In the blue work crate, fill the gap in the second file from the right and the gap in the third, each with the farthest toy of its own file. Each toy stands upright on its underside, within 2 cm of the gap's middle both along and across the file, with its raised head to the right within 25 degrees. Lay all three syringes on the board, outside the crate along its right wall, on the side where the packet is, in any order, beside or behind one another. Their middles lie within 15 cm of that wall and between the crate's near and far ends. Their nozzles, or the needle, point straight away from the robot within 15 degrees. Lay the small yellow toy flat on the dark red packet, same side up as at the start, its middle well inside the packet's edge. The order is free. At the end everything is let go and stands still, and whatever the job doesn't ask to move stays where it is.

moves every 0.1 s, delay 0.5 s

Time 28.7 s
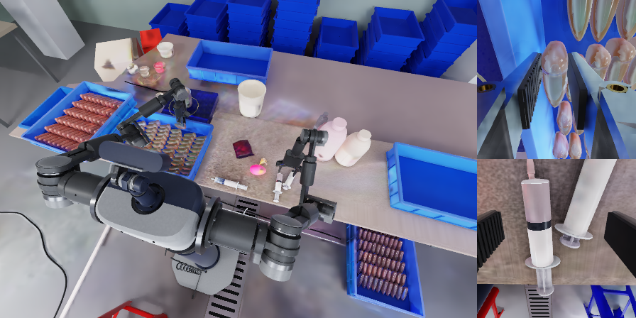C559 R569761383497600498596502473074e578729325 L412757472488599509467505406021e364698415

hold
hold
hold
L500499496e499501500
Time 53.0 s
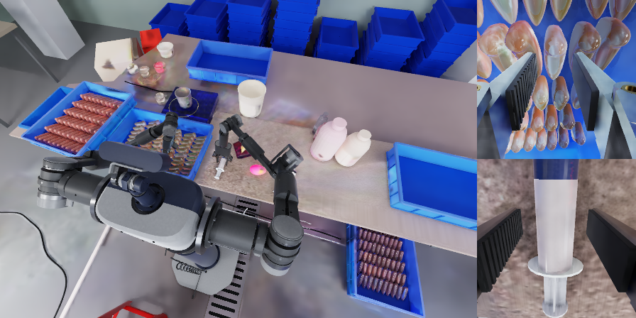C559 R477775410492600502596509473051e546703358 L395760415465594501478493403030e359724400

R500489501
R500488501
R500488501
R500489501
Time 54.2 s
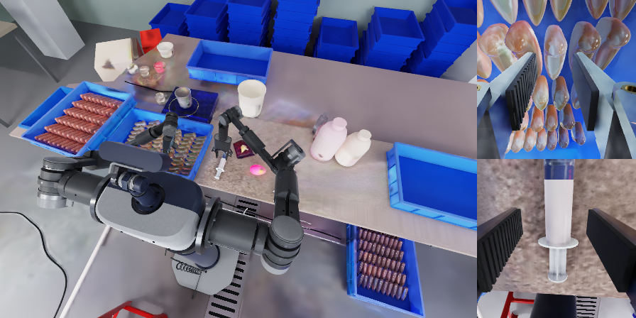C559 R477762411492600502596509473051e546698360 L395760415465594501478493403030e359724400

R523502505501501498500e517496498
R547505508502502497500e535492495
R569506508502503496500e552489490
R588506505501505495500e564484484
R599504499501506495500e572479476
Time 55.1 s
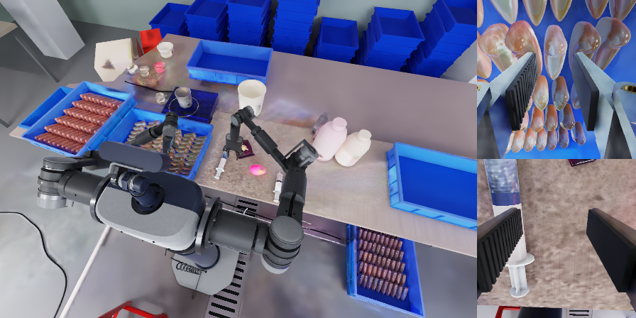C559 R503764412496600504595505469051e567692355 L395760415465594501478493403030e359724400

R585495458498509498500e553473442
R571495457498509500500e543476444
R554495461498508501500e532480450
R539495468499506501500e522485461
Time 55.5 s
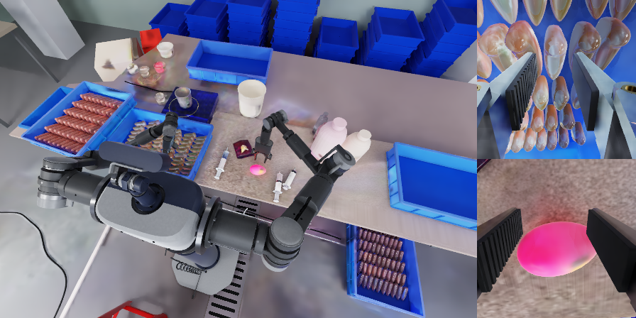C559 R545764404501600503592501461051e595682339 L395760415465594501478493403030e359724400

R523497481500504501500e512492475
R510499492e504497491
R503500498
hold
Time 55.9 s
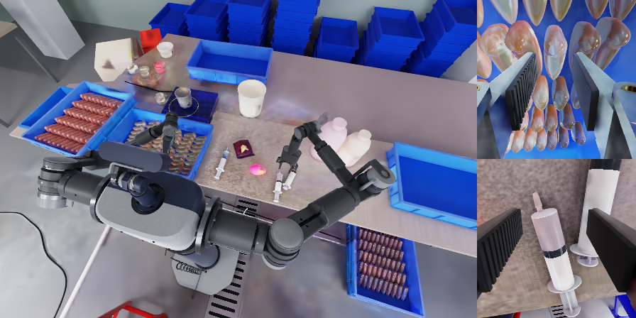C559 R573762386501600500587499451051e613673319 L395760415465594501478493403030e359724400

hold
hold
R499505500502500500500
R498509500504500501500
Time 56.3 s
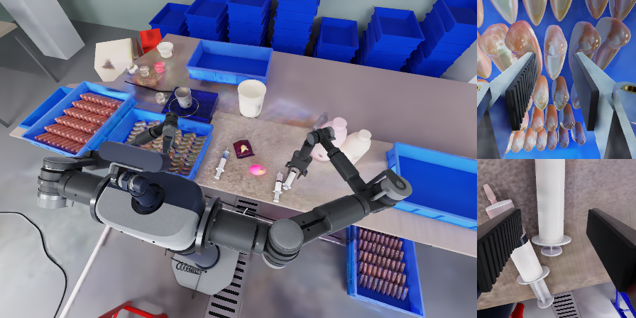C559 R579761381500600500585500447051e618670310 L395760415465594501478493403030e359724400

R499511499504500502500
R500512498504501502500
R499512498505501501500
R499512498505500501500
R499511497504500502500
R500511497504501502500
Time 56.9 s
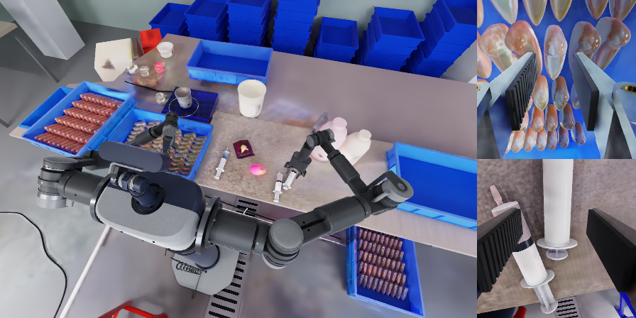C559 R578764382498600505585505448051e619670308 L395760415465594501478493403030e359724400

R501512498504500501500
R500512498503500501500
R500512497e501498498
R500512498e500497502
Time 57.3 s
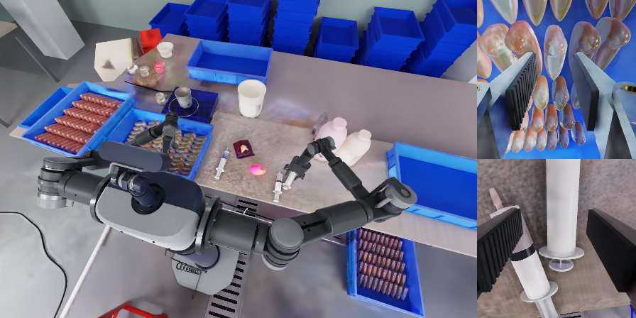C559 R577768382496599513585511448051e621672302 L395760415465594501478493403030e359724400

R501511500
R500511500
R499511499
R499511499
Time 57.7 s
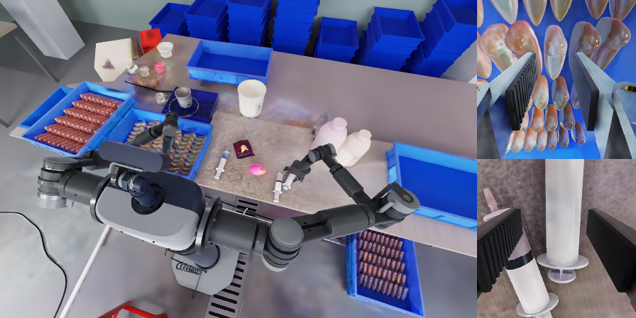C559 R577774381494598518585514449051e622673298 L395760415465594501478493403030e359724400

R500507499500500500495
R500503499500500500495
R500501500499500500490
R500500500499500500490
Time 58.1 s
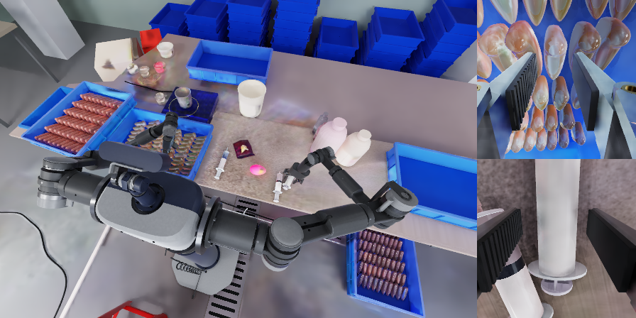C559 R577778382494598518585514449051e621673299 L395760415465594501478493403030e359724400

R500500500500500500490
R500500500500500500490
R500500500500500500490
R500500500500500500490
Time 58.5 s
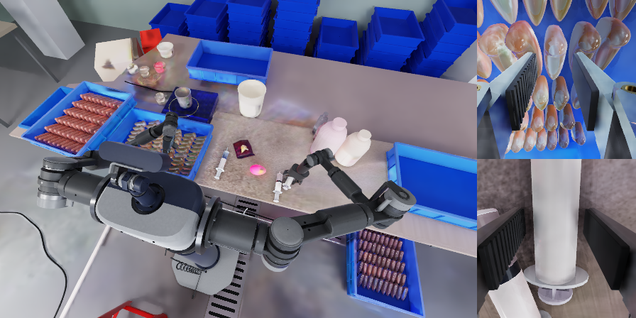C559 R577780382495598518585514448044e621674299 L395760415465594501478493403030e359724400

R500500500500500500495
R500500500500500500495
R500495500500500500495
R500490500500500500505
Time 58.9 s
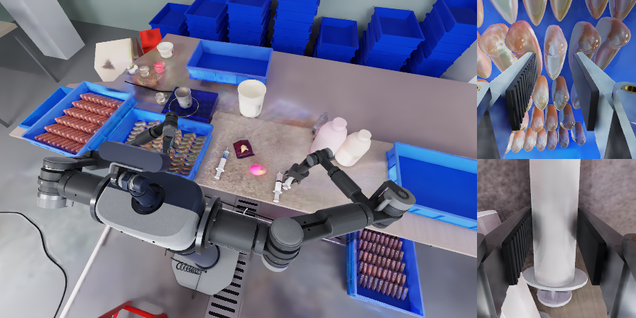C559 R577780382495598518585514448032e621674299 L395760415465594501478493403030e359724400

R500489501
R501489501
R500488501
R500488501e501489500
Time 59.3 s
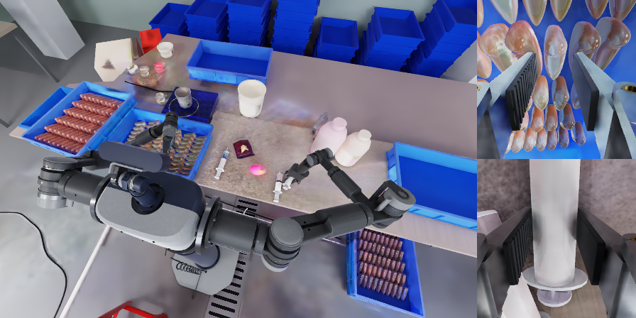C559 R577780382495598517585514449031e621674299 L395760415465594501478493403030e359724400

R501488501e501488500
R502488501
R501488501
R500488501
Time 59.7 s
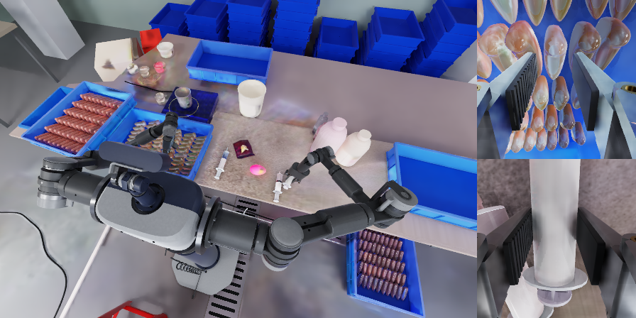C559 R577775382494598517585514449031e622672299 L395760415465594501478493403030e359724400

R500488501
R500488501
R500488501
R500488501
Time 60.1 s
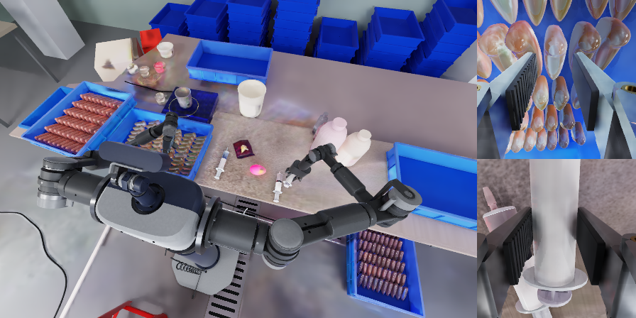C559 R577770382494598517585514449031e622668299 L395760415465594501478493403030e359724400

R500488501
R501488501e500489500
R501489501e500488500
R501488501
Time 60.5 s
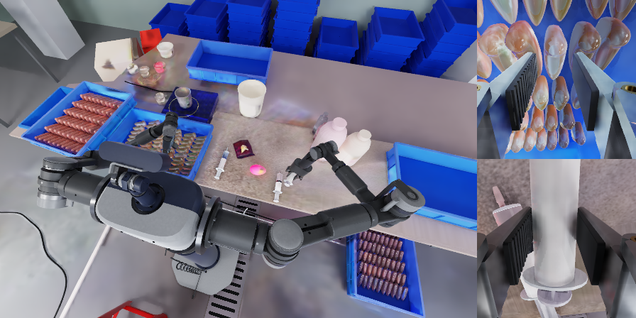C559 R577765382494598517585514449031e622666298 L395760415465594501478493403030e359724400

R500488501
R500488501
R500493501
R500498501
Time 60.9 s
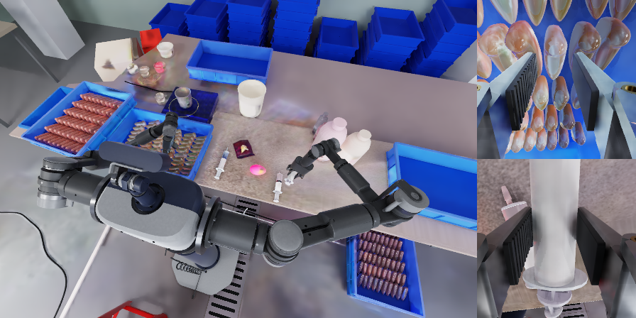C559 R577760381494598517585514449031e622664298 L395760415465594501478493403030e359724400

hold
hold
R497500502e499500503
R488501508e496501513
